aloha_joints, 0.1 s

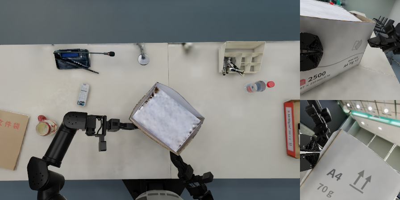R joints 19 -45 69 -100 -73 -60 25, 221 -76 143, 83 55 8, 38 -45 -81, 0. L joints -51 52 -73 -68 -39 -70 0, 354 106 142, -11 -89 -44, -28 45 -85, 0. Camera 474 30 1172, 3 1 -100, 0 -100 -1
[-0.891, 0.912, -1.266, -1.191, -0.677, -1.217, -0.003, 0.00, 0.333, -0.790, 1.205, -1.752, -1.280, -1.044, 0.436, 0.00]

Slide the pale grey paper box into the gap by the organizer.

[-0.921, 0.917, -1.303, -1.212, -0.645, -1.172, 0.004, 0.00, 0.320, -0.811, 1.185, -1.760, -1.307, -1.049, 0.441, 0.00]
